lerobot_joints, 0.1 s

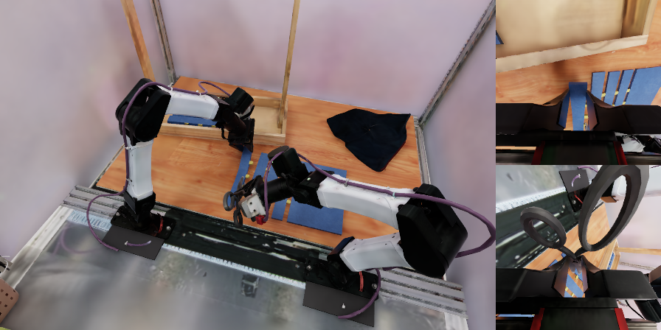R joints 59 66 34 -8 -41 -86, 92 17 129, -28 83 -48, 41 55 72, 25. L joints -30 107 72 -24 1 -33, 362 72 45, 43 -27 -86, 0 -96 29, 36. Camera -325 -133 810, 61 18 -77, 28 -96 0
{"right_j1.pos": 59.3, "right_j2.pos": 66.3, "right_j3.pos": 34.4, "right_j4.pos": -8.3, "right_j5.pos": -41.4, "right_j6.pos": -85.5, "right_grip.pos": 28, "left_j1.pos": -29.8, "left_j2.pos": 107.2, "left_j3.pos": 71.7, "left_j4.pos": -23.9, "left_j5.pos": 1.0, "left_j6.pos": -33.4, "left_grip.pos": 40}

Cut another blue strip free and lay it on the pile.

{"right_j1.pos": 56.9, "right_j2.pos": 67.1, "right_j3.pos": 35.0, "right_j4.pos": -10.4, "right_j5.pos": -44.0, "right_j6.pos": -88.0, "right_grip.pos": 0, "left_j1.pos": -29.8, "left_j2.pos": 107.2, "left_j3.pos": 71.7, "left_j4.pos": -23.9, "left_j5.pos": 1.0, "left_j6.pos": -33.4, "left_grip.pos": 22}
